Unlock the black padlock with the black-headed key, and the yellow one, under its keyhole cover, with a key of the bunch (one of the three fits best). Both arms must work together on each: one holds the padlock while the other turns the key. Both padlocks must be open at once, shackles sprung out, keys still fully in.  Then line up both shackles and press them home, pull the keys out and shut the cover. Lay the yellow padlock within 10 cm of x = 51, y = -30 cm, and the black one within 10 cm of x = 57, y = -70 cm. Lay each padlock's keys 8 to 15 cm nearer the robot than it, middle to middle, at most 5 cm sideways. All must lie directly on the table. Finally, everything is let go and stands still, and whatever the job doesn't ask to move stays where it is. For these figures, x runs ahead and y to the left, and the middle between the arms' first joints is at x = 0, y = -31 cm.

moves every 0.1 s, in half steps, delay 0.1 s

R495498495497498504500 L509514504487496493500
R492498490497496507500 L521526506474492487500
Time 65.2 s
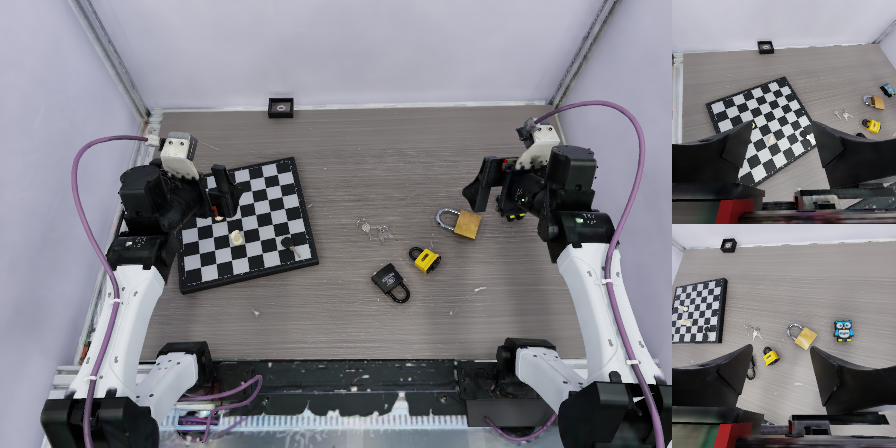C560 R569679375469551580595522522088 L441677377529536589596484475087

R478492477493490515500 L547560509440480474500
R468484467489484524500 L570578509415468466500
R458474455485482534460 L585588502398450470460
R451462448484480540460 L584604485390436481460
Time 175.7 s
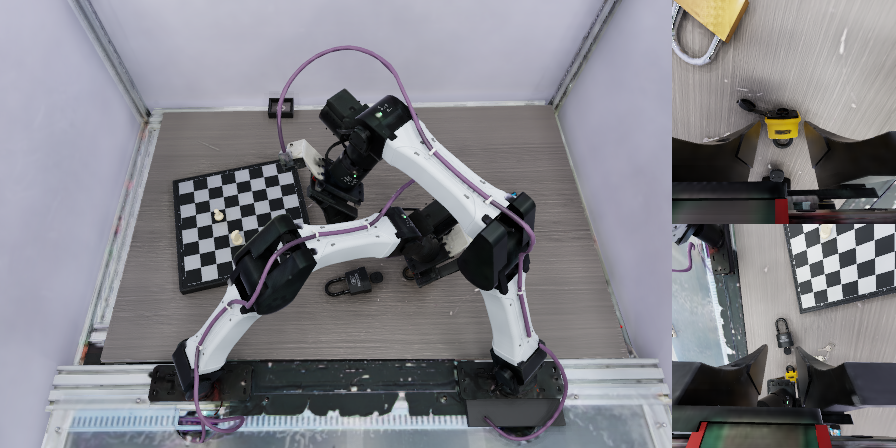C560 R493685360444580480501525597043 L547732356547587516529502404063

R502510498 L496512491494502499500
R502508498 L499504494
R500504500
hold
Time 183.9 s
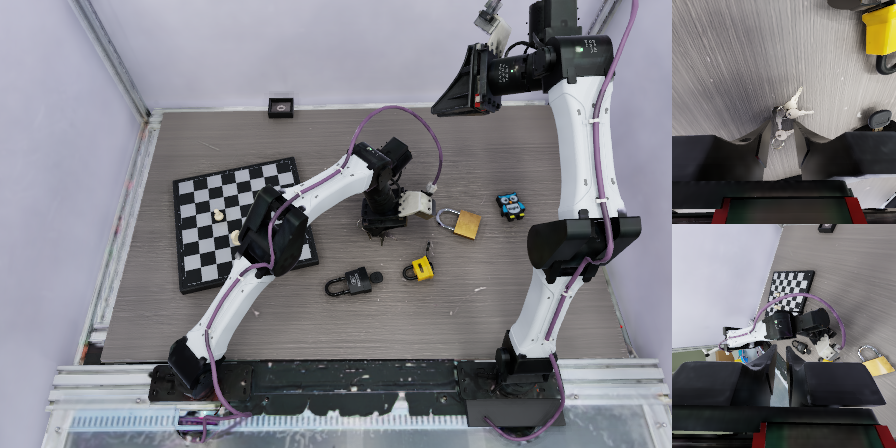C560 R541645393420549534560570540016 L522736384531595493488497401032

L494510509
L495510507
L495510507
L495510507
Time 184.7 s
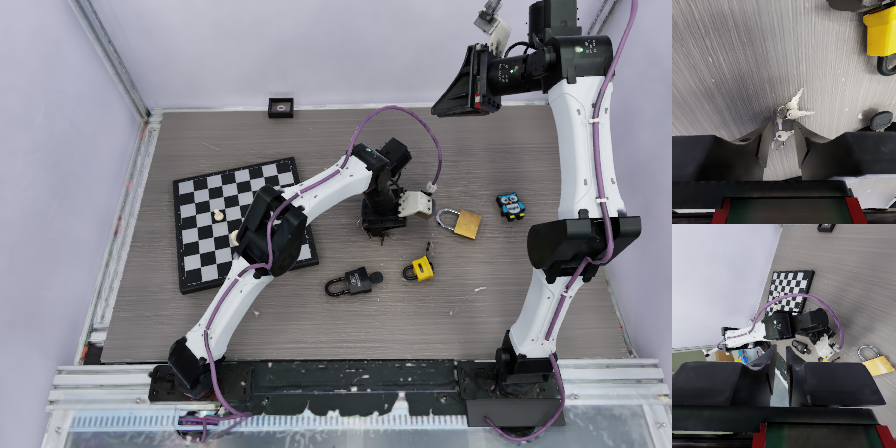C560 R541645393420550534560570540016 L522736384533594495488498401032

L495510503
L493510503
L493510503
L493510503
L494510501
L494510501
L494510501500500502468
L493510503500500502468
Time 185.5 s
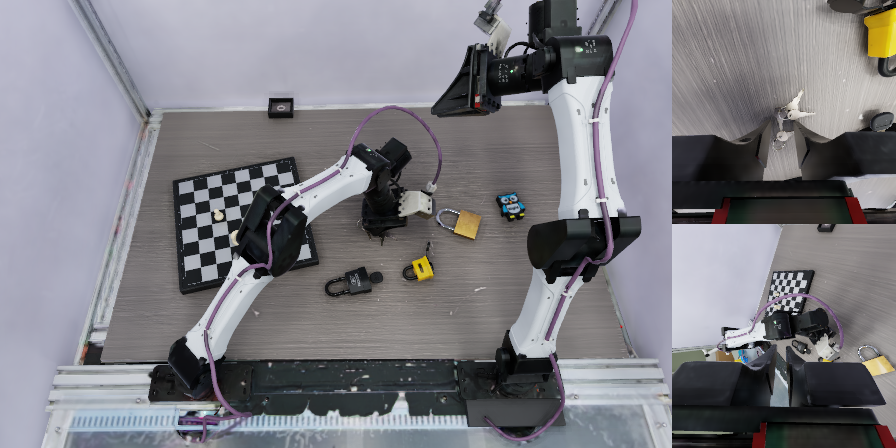C560 R541645393420550534560570540016 L522736384533594496489499401026

L492510499497500504480
L492510499
L492510499
L492510499
L492510499
L492508499
L492508499
L492508499
L492508499
L494508499
L496508499
L496506499
L496506499
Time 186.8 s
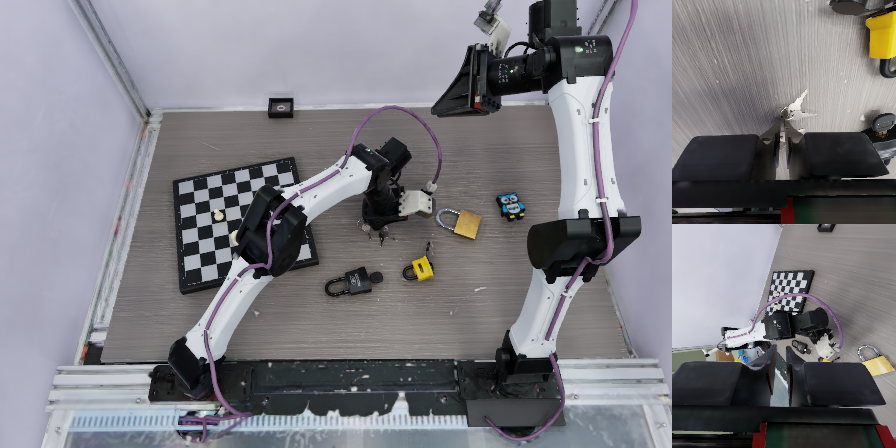C560 R541645393420550534560570540016 L523736385534594496488500401005

L496506499
L496506499
L496506499
L496506499
L496508499
L496506499
L496506499
L496506499
L496506499
L496506499
L496496499
L496484499
L498452500500498500496
L498422502
L501382504507502493496
R500500502502498500500 L513342509515504485496
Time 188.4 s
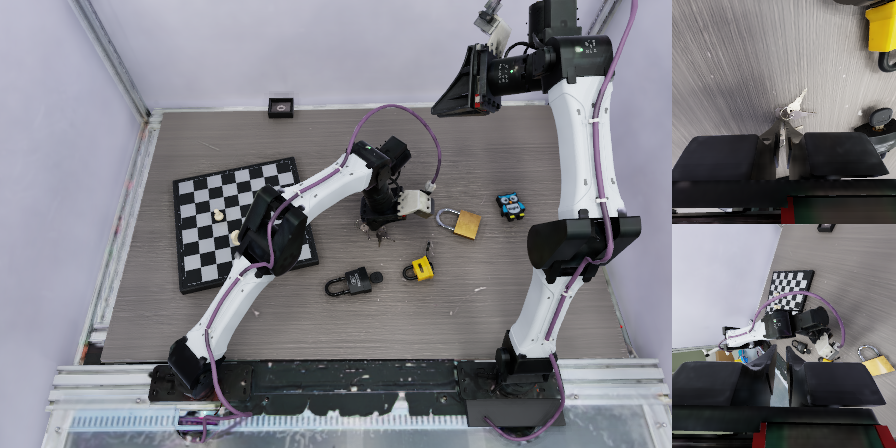C560 R541645393420550534560570540016 L520733384530595493489496401005

R500504508 L522302514530516469496
R500506512504496503500 L527268519541524457496
R501510518506494503500 L532232526557534446496
R499514524505492505500 L539200532567540435496
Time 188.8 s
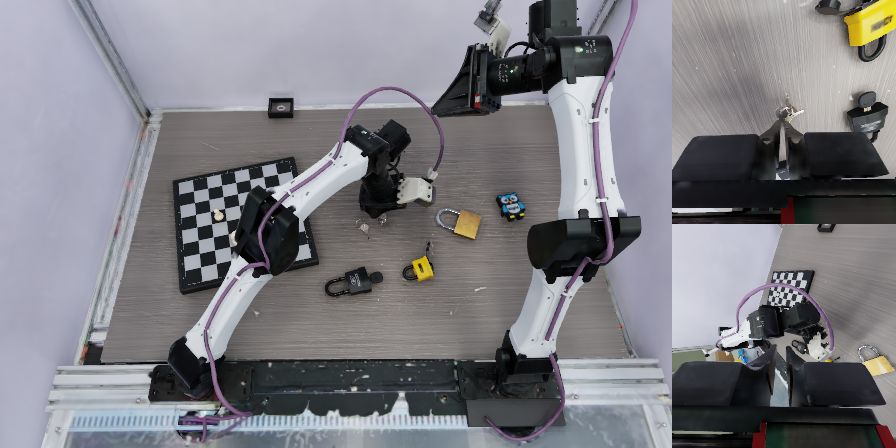C560 R541645393420549534560569540016 L521718387536593499482506402005

R500518531505490507500 L543200533576544433496
R500520533505488507500 L549214530578546433496
R496518532507488507500 L550244526577544439496
R490508529511488508500 L547264519572540444496
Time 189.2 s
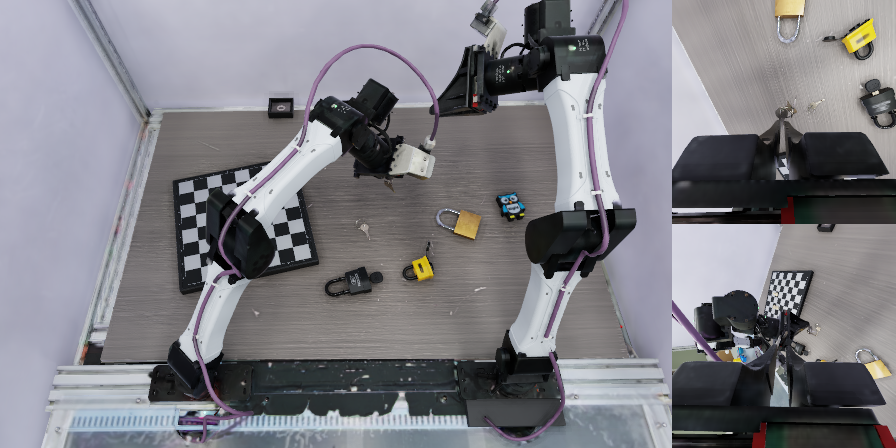C560 R541650397419549531558570540016 L524688393557581515470538413005

R475504526513490509500 L541298510560532452496
R458508527513490509500 L532320502551526459496
R450516527509492506500 L525342495539518465496
R445514520505494505500 L521356488533512468496
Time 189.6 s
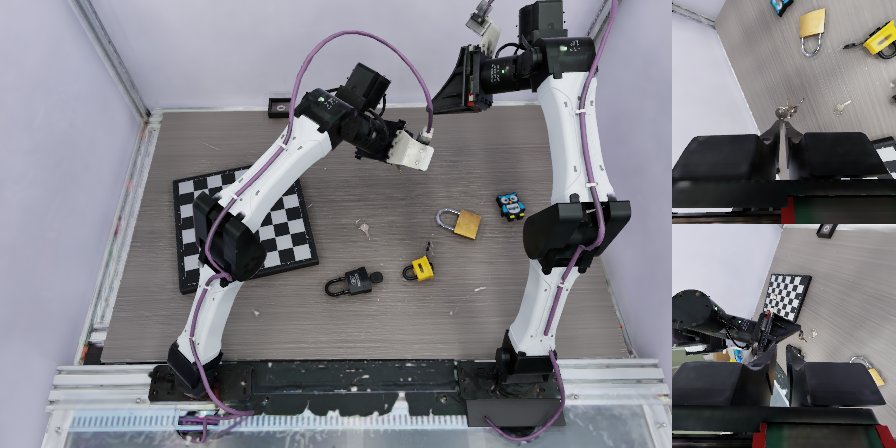C560 R539653401418547531557570544016 L528679397566573520464553423005

R459502515507496505500 L517362485528510471496
R477500512505498505500 L515364485526508470496
R492496509 L512368482524508472496
R495488505 L512368482524506472496
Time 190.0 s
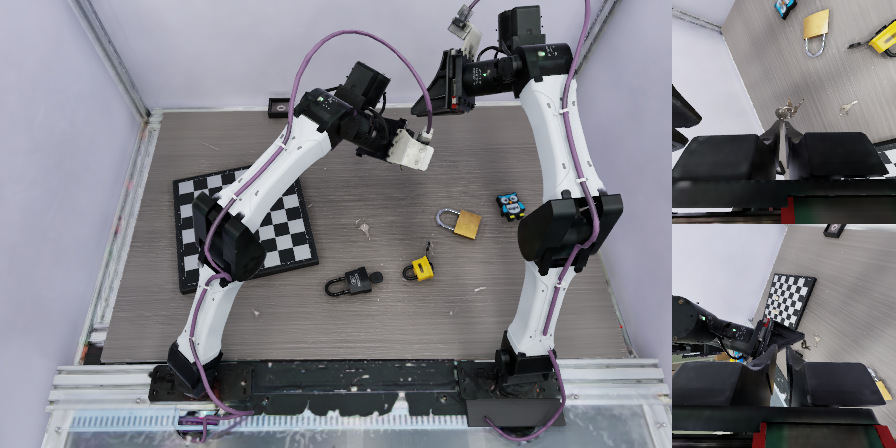C560 R534655402416546530554570546016 L528678397567572520464555425005

R496488501 L510372481521506474496
R496490499 L507390483519504477496
R496492497 L505424487513504484496
R496492497 L501472492505502495496
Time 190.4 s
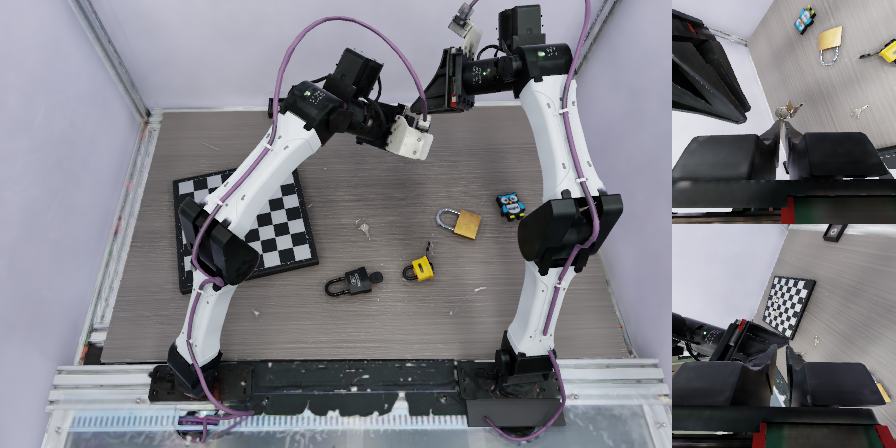C560 R534654403416545531554570547016 L529660396576560526470567433005

R497494495 L502512500
R497494495 L503532505495498505496
R497494495 L501532504495498507496
R499494496 L501532504495498507496
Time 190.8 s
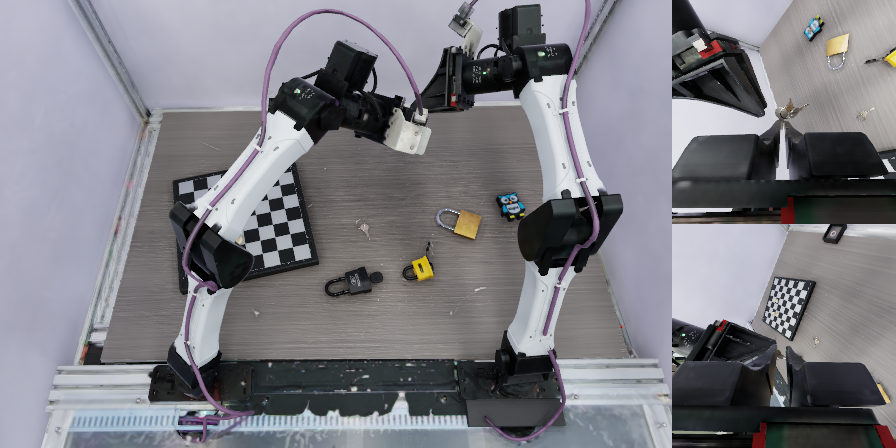C560 R534654404416545531554570547016 L529657395577558526471569434005

R499494496 L501532504495498505496
R499494496 L501532504495498505496
R499494496 L501530504495498505496
R499496496 L501518504
R499496496 L501508504
R499496496 L502504502
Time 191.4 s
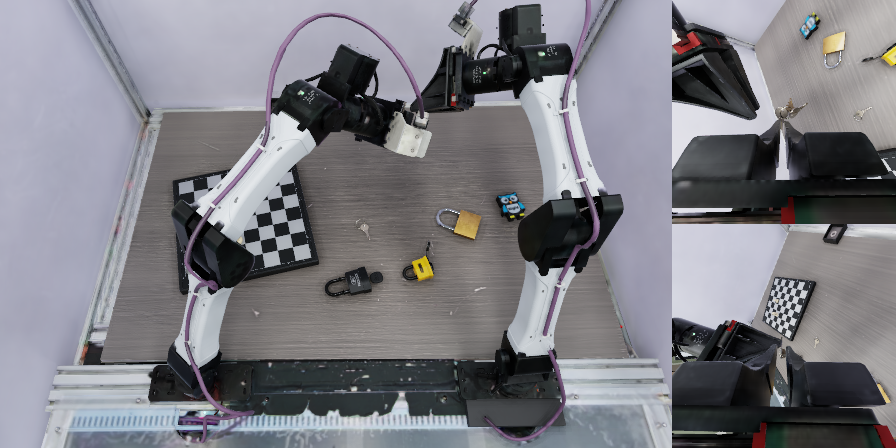C560 R534654403416544531554570547015 L529661396576560525469567433005

hold
hold
hold
hold
